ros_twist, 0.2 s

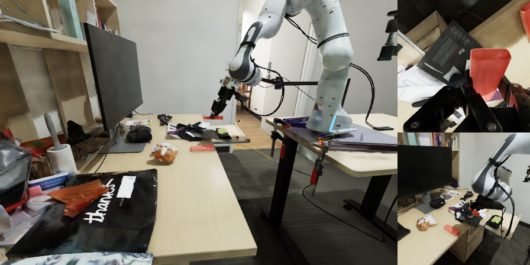R 529 -151 126, 43 -1 -90, 56 78 26, 40. Camera 740 813 397, -12 -93 -35, -99 13 0

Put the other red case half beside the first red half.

twist: {linear: {x: 0.109, y: 0.245, z: -0.014}, angular: {x: -0.31, y: -0.01, z: 0.61}}
gripper: {position: 0.000}
